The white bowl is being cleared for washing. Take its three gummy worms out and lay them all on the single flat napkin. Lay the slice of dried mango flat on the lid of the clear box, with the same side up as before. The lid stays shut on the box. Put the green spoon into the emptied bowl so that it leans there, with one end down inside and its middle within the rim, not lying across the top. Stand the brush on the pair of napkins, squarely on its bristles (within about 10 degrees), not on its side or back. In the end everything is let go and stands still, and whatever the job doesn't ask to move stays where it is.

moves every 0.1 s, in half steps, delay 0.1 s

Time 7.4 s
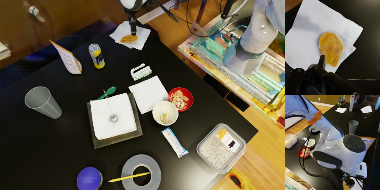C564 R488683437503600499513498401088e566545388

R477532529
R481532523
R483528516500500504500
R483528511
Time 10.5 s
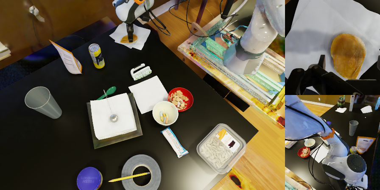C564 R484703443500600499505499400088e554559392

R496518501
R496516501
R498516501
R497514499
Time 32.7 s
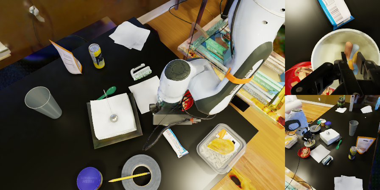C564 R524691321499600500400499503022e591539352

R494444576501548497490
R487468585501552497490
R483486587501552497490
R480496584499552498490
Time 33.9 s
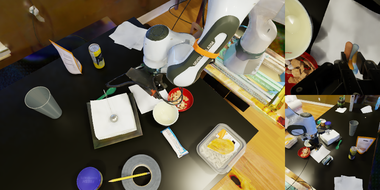C564 R513694354501600499432501574022e585539356

R479540511501530504490
R481538506501530504490
R483534505501522504490
R484528504501516504490
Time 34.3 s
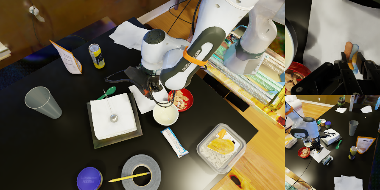C564 R512701355502600500443501582022e580544353

R486522502500510504490
R487512499500506504490
R487510499
R487508499
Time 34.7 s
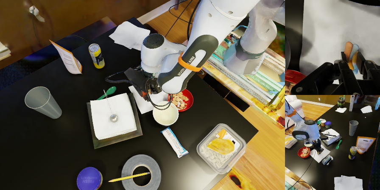C564 R512705355501600501446500584022e577547351

R487510501
R487510501
R488506503
R488500503
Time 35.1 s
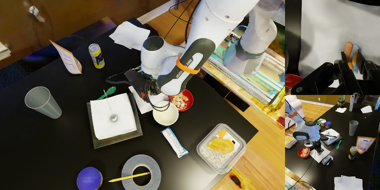C564 R512707355501600500448500585022e576548351

R487496501
R490496502
R490496502
R492496501
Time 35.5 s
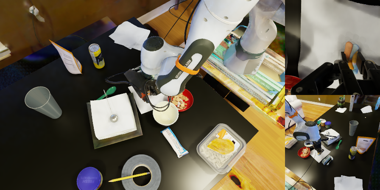C564 R511707355501600500447500585022e576549351

R494496500
R496496500
hold
hold
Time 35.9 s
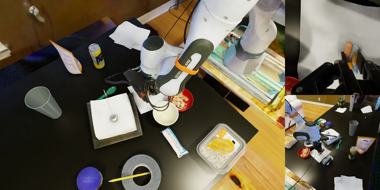C564 R510707355500600500447500585022e575549351

hold
hold
R503498501500502500524
R503498501500502500524
R503498501500500500524
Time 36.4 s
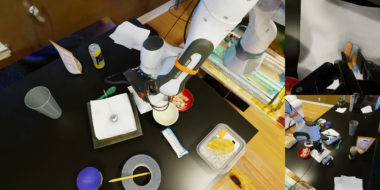C564 R510707355500600500447500585031e575549351

R503498501500500500515
R503498501500500500505
hold
hold
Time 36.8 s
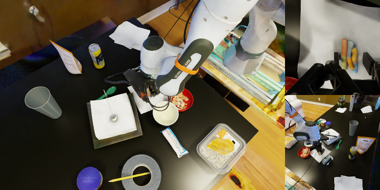C564 R510706355500600500447499585045e576548351

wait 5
R502476499
R502452499
R499424507491500493500
R502402510481502486500
R497402529473504481500
R489408548470504480500
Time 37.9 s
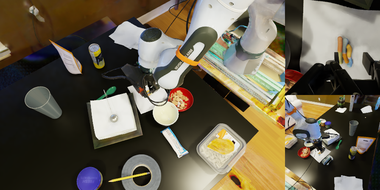C564 R508696357502600494448506585045e579543356

R482430568470502480486
R473448578470500480486
R467468583472498479489
R462482582473498481500
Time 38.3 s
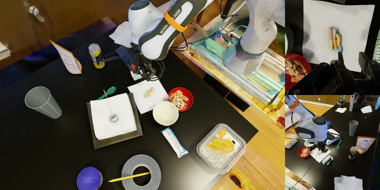C564 R506687368511597478451524584031e579539368

R458496582473500481500
R453508582473500481500
R449518583472500479500
R449522583474500478500
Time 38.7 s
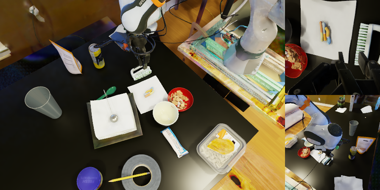C564 R501684381518591463454541579031e572542375

R459524558482498483500
R462528550483498485500
R466530538485498484500
R469528536483498485500
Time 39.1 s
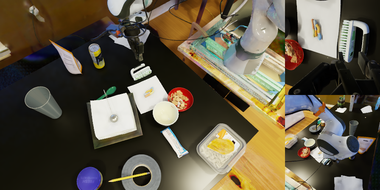C564 R497685391523586454458551575031e563549380

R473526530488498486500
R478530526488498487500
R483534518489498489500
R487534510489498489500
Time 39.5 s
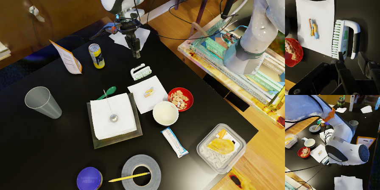C564 R494687396526582449460557572031e557555383

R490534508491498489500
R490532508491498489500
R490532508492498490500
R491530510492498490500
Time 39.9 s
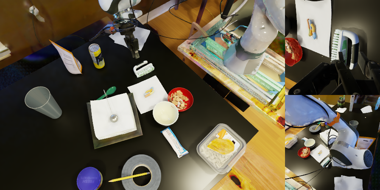C564 R493690397528580446461560569031e554560385

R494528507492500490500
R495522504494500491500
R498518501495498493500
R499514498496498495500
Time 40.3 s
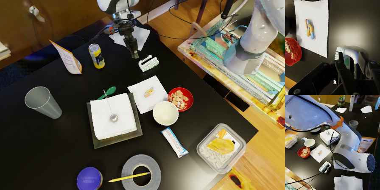C564 R492692399529578445462562568031e552563387

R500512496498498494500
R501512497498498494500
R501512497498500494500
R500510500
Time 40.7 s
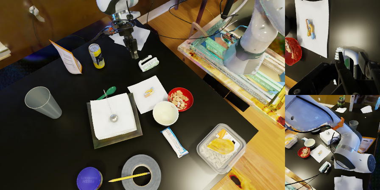C564 R492693398530577444462564567031e551564387

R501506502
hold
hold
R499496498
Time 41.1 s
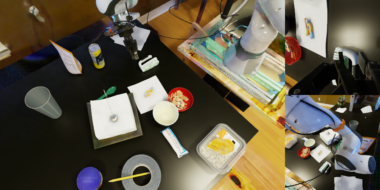C564 R492694398531576444463564567031e550566388

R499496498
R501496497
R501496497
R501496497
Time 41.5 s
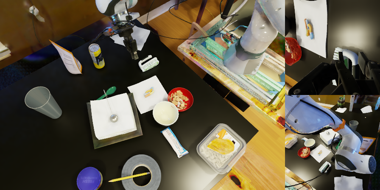C564 R492694398531576444463564567031e550566388

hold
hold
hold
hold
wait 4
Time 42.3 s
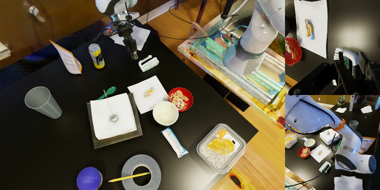C564 R492693398531576444463564567031e550566388

R504500500
R504502500
R514502514500498500500
R525502529
R537502548500494500500
R546500566501492502500
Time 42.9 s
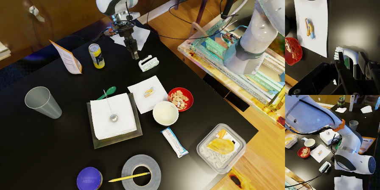C564 R494694399531576443464565567031e550565389

R553502573501488502500
R558504574501488502500
R550516544501488502500
R539528517500490500500
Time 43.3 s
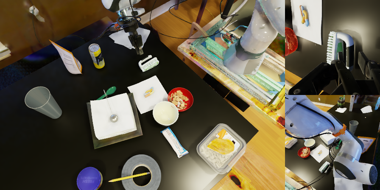C564 R500695408532576444463565566031e551565391

R531536496503490501500
R524542490503492501500
R513536495503492503500
R509536496504492505500
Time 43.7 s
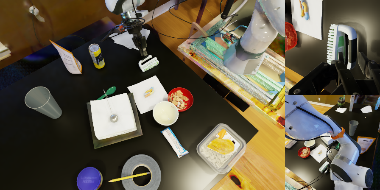C564 R505698406534575443463566565031e551565391

R506536500504494505500
R506538500504494505500
R503532503504496505500
R501532504502496506500
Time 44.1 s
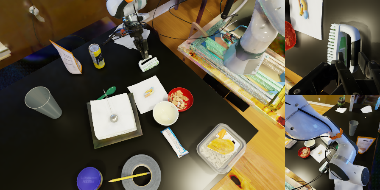C564 R506700404535575444463566565031e551565390

R501530502502496506500
R501530502502496506500
R501530502502496506500
R501530502502496506500
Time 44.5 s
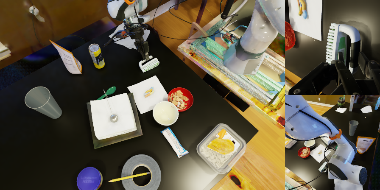C564 R507702403535575444463566565031e550565389

R500528504502496506500
R498526505502496506500
R497524508504496505500
R496522510504496505500
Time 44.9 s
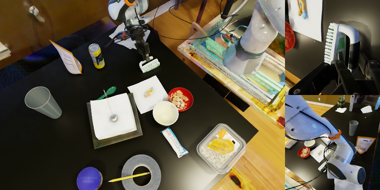C564 R508703402534575444463566565031e550565389

R496522510504496505500
R496520510502496506500
R496520510502496506500
R496518510501496504500
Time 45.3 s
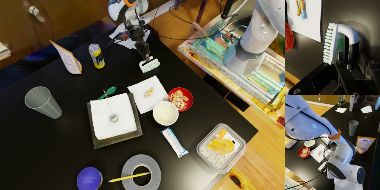C564 R508704402534576444462565565031e550566389

R497512508501496502469
R496508506501498502470
R496508506503498501473
R495506504503498501482
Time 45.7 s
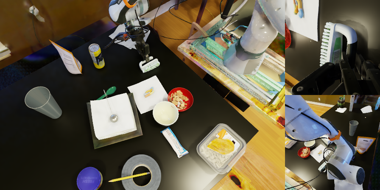C564 R508705402534576445461565565018e550566388

R495506504503498501482
R495506504503498501483
R496506506
R496506506
R498506505
R498506505
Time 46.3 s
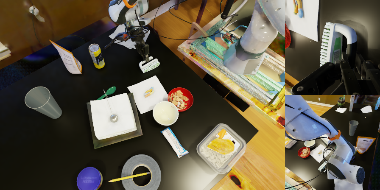C564 R507705402534576445460565565018e550566388

R498506505
R498506505
R498506505
R498506505
R498506505
R498506505
R498506505
R498506505
R498486505501498504490
R498468505502498506490
R496452510509490518490
R497436510511484528490
R503424512514478535490
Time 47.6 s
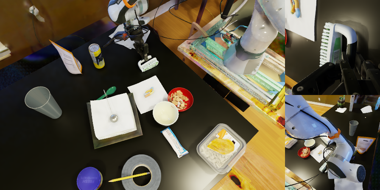C564 R504704405530581451452558566018e552563386

R510414509513476538490
R515416516513474538490
R517420521511474539490
R518430527511474539490
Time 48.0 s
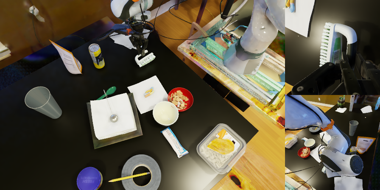C564 R500696409518591462433539563018e558554383

R515438533511474539490
R512446534513474538490
R509450533513472538490
R504456531511474539490
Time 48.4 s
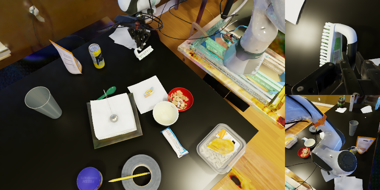C564 R498691418503596474419518556018e565547384

R499460529509474539490
R497466529508474542490
R494468528508474542490
R491472532508474542490
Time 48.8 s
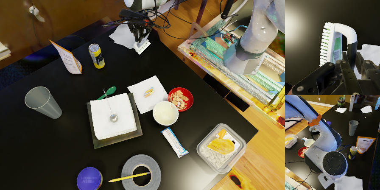C564 R495689425486597482410495544018e569543385

R489470532510474541490
R486470534510472541490
R484470535511472543490
R479470534511472543490
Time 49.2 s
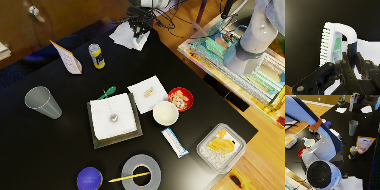C564 R492688433469594487408474530018e569543390

R476468538512472545490
R471468540512472545490
R463468543512470547490
R458472541512470547490
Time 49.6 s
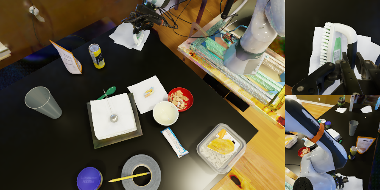C564 R491687441452587490413454515018e569543395

R454478542512470547490
R454490542512470547490
R456498541512470547490
R465498531508478536490
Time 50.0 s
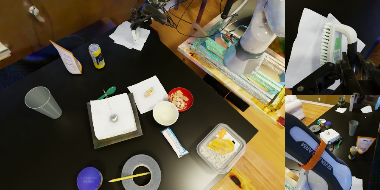C564 R487687447436576488423436498018e568545400

R471506525508482531490
R471506514508484529490
R473502507504486526490
R478504505502490521490
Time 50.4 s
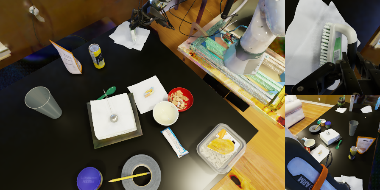C564 R485691450429569486432428489018e565549404

R480500504500494515490
R482496503498498512490
R483498500497498508490
R485504500497498508490
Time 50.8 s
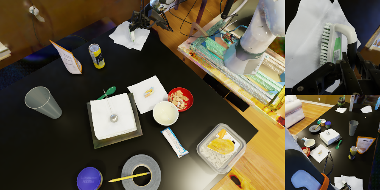C564 R484693451427567486435426486018e563551405

R487508499496498506490
R488510498496498506490
R490508497496500506490
R490508497495500504490
